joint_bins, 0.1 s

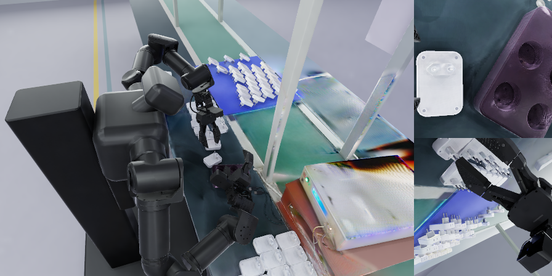R joints 10 -33 12 -114 14 -32 45, 349 -2 163, 28 94 -18, 63 -4 77, 108. L joints 65 103 56 -142 71 57 -13, 293 178 86, 10 -33 -94, -95 -31 1, 54. Camera 22 -679 1002, 20 69 -70, 96 -28 0

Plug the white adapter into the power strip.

128 128 128 128 128 128 128 255 128 128 128 128 128 128 128 124
